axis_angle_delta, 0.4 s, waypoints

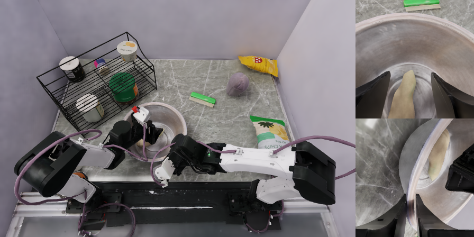R 168 12 101, 24 61 -76, 59 53 61, 15. L 296 83 94, 73 -64 -23, -63 -76 13, 64. Camera -123 8 861, 51 -2 -86, -1 -100 2

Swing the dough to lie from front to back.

right rotation: 0.40 0.64 0.65 0.1; gripper: 0.7
left position: -1.7 1.1 -1.3; rotation: 0.73 0.68 -0.06 14.7; gripper: 7.3
